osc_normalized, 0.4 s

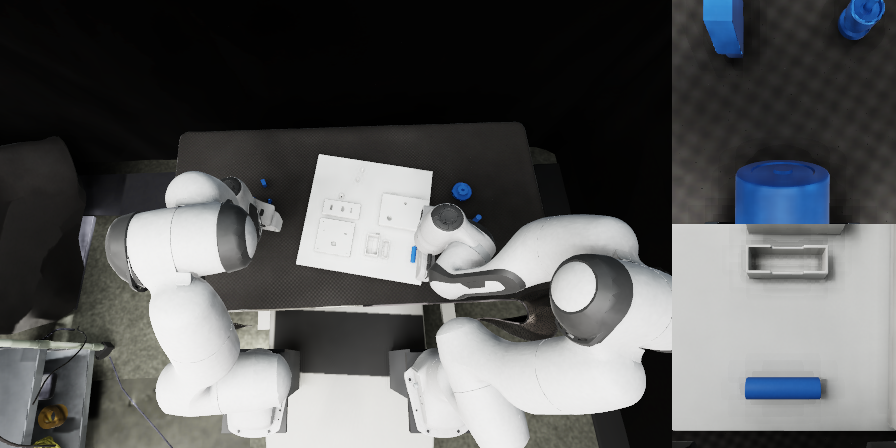R 342 -217 79, 0 -1 -100, 99 -17 0, 70. L 439 295 18, -1 -1 -100, -19 -98 1, 33. Camera 48 29 1173, 32 0 -95, 0 -100 0

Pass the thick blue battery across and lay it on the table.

[0.000, 0.000, 0.000, 0.000, 0.000, 0.000, -0.83, -0.003, 0.001, 0.002, 0.000, 0.000, 0.000, 1.00]
